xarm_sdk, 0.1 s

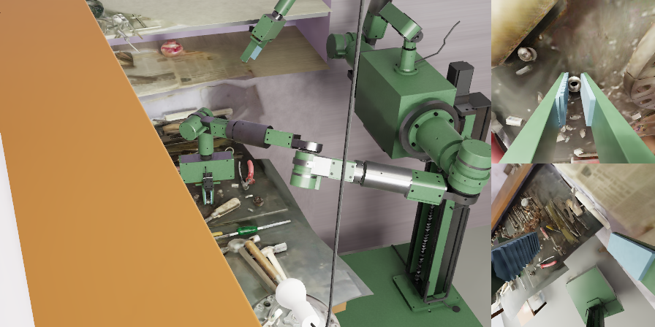R 342 -396 280, 56 -1 -83, -53 -77 -35, 86. L 569 -32 13, 0 0 -100, 99 -11 0, 15. Camera 860 1476 1220, -21 -79 -58, -97 26 0
right.set_servo_cartesian([342.2, -395.8, 279.5, -157.2, -26.3, -45.0])
right.set_gripper_position(850)
left.set_servo_cartesian([569.1, -32.4, 12.6, -179.8, -0.3, 83.5])
left.set_gripper_position(147)

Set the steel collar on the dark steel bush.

right.set_servo_cartesian([342.1, -395.8, 279.4, -157.2, -26.3, -45.0])
right.set_gripper_position(843)
left.set_gripper_position(0)
